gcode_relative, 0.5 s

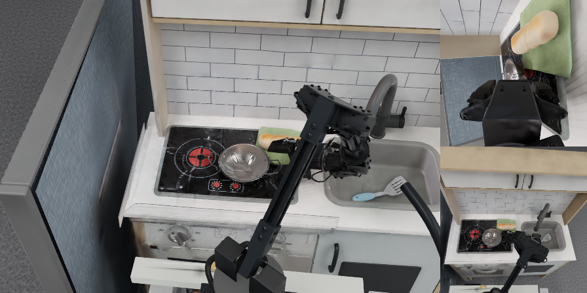R 304 -34 112, 29 89 -35, -10 -33 -94, 56. Camera -405 -10 900, 68 9 -73, 12 -99 -1

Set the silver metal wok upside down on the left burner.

G91 G1 X0.9 Y4.4 Z-0.2 A0.6 B-0.2 C0.1 S13.1
